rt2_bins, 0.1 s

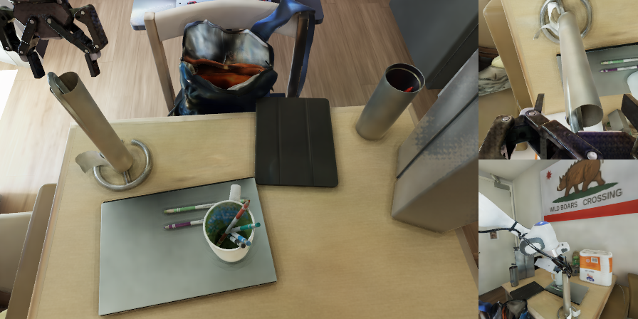R 645 -277 282, 43 -1 -90, 6 100 2, 88. Camera 1013 -17 667, -45 2 -89, 6 100 -1

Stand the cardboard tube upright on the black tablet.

0 129 128 126 129 127 127 1
